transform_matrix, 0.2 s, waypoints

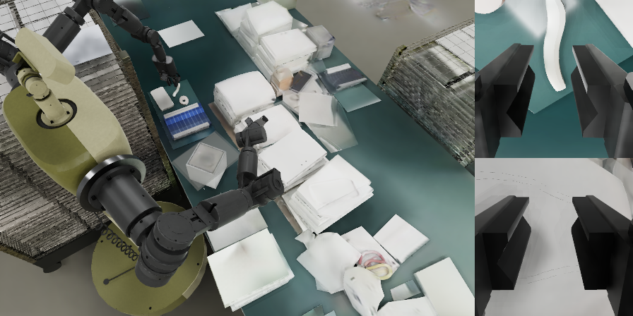R 674 -55 104, 70 33 -64, 71 -20 68, 25. L 544 451 84, 17 12 -98, -55 84 1, 23. Camera -12 -624 1235, 36 38 -85, 73 -69 0
right matrix: -0.093 0.709 0.699 0.674 0.923 -0.202 0.328 -0.055 0.373 0.675 -0.636 0.104; gripper: 0.025
left matrix: -0.819 -0.546 0.175 0.544 -0.532 0.837 0.124 0.451 -0.214 0.008 -0.977 0.084; gripper: 0.023

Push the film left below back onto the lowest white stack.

right matrix: -0.084 0.713 0.696 0.669 0.926 -0.202 0.319 -0.054 0.368 0.671 -0.644 0.103; gripper: 0.027
left matrix: -0.819 -0.546 0.174 0.544 -0.532 0.837 0.125 0.451 -0.214 0.009 -0.977 0.084; gripper: 0.024
